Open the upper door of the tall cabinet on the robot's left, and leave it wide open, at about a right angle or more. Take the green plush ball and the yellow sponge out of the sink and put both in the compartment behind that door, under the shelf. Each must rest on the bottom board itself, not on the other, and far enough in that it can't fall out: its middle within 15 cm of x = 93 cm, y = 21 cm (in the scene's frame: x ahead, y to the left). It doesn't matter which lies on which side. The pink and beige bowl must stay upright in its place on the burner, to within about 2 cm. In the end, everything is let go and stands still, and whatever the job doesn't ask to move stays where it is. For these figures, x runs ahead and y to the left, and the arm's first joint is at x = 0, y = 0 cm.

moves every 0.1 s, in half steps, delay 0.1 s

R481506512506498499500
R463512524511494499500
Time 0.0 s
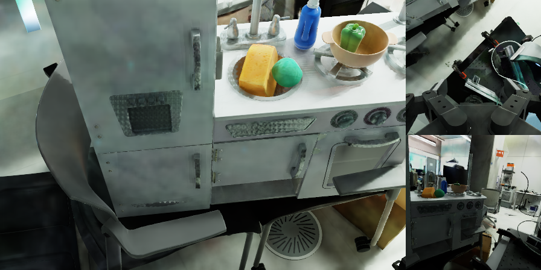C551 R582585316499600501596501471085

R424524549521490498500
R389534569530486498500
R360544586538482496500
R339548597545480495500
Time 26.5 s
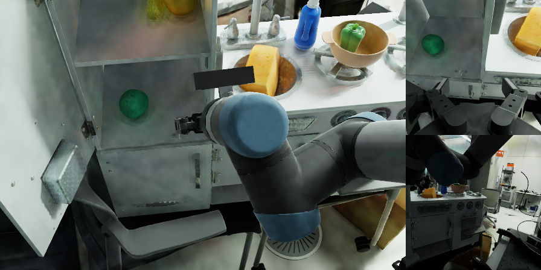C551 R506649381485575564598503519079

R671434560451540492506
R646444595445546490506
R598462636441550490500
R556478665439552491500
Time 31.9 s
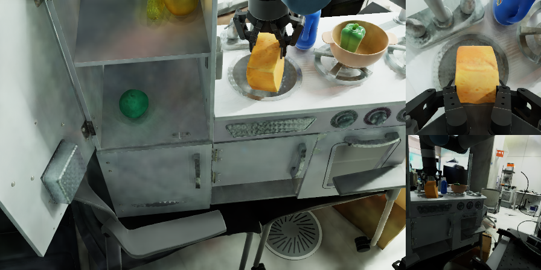C551 R534645424512599510595491470046

R503468496
R502476499
R500480500
R500486500
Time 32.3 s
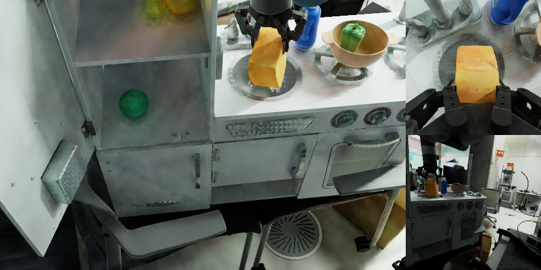C551 R534642423512599510595491470046

R499492503
R498498501
hold
R498504501
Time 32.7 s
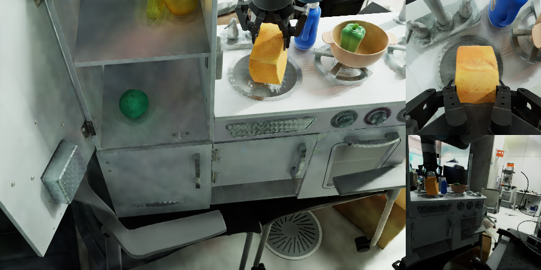C551 R534640423512599511595492470046

R500506500
R500506500
R499506498
R499506498
R499506498
R499506498
R500506500
R500504500
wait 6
R499498476509498500490
R498498454518498500490
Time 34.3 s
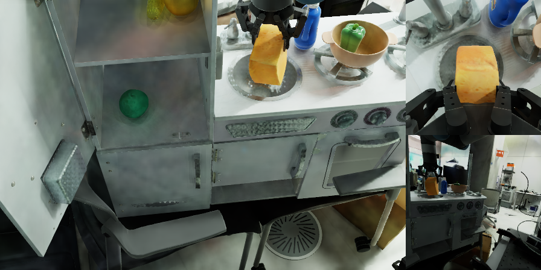C551 R534641423512599511595492470046

R498494406537494497490
R500490365554492495490
R499486329566488493490
R500484304574488491490
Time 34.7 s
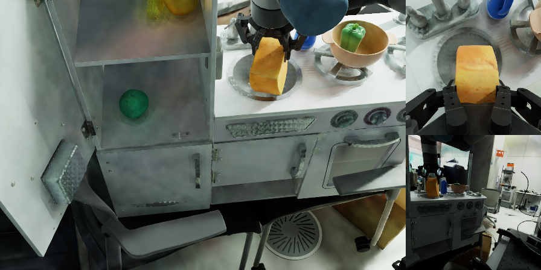C551 R534641414513597523596494471046

R490486295580486490490
R480490292585486490490
R448504313588486491490
R418516333590486491490
